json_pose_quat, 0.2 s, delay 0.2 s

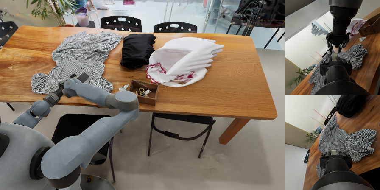R 639 87 131, 73 38 -57, -22 -66 -72, 34. L 626 109 120, 95 -28 -13, -29 -68 -68, 25. Camera -118 -487 1035, 60 10 -80, 17 -99 0
{"right": {"position": [0.639, 0.087, 0.131], "rotation": [0.324, -0.848, 0.257, -0.331], "gripper": 0.034}, "left": {"position": [0.626, 0.109, 0.120], "rotation": [0.152, -0.651, 0.373, -0.644], "gripper": 0.025}}

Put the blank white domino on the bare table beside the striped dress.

{"right": {"position": [0.627, 0.075, 0.139], "rotation": [0.320, -0.851, 0.256, -0.328], "gripper": 0.035}, "left": {"position": [0.611, 0.122, 0.120], "rotation": [0.149, -0.659, 0.363, -0.642], "gripper": 0.014}}
